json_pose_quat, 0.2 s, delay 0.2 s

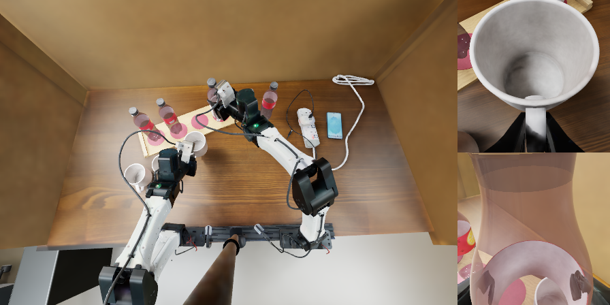R 512 107 255, 67 71 -24, 74 -67 8, 58. L 311 209 133, 70 -18 -69, -24 -97 1, 13. Camera 56 25 879, 34 4 -94, 1 -100 -4
{"right": {"position": [0.512, 0.107, 0.255], "rotation": [0.219, -0.708, -0.342, -0.578], "gripper": 0.058}, "left": {"position": [0.311, 0.209, 0.133], "rotation": [0.051, 0.913, -0.108, 0.390], "gripper": 0.013}}

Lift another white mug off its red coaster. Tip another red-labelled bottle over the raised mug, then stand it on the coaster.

{"right": {"position": [0.514, 0.141, 0.251], "rotation": [0.245, -0.721, -0.310, -0.569], "gripper": 0.017}, "left": {"position": [0.287, 0.232, 0.083], "rotation": [0.022, 0.921, -0.034, 0.387], "gripper": 0.000}}
